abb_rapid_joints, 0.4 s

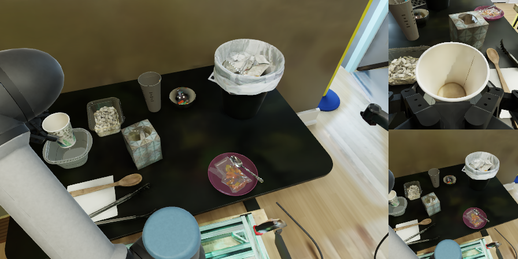R joints -144 -46 77 -84 -131 -221, 504 333 174, 2 -79 -62, -100 -2 -1, 80. Camera -201 0 866, 64 -15 -75, -23 -97 0
MoveAbsJ [-144.0,-46.4,76.6,-84.4,-130.5,-221.4], vmax, fine, tool0;
g_MoveTo 79.8;

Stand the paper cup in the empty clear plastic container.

MoveAbsJ [-144.0,-41.2,78.3,-90.9,-130.4,-221.3], vmax, fine, tool0;
g_MoveTo 80.0;
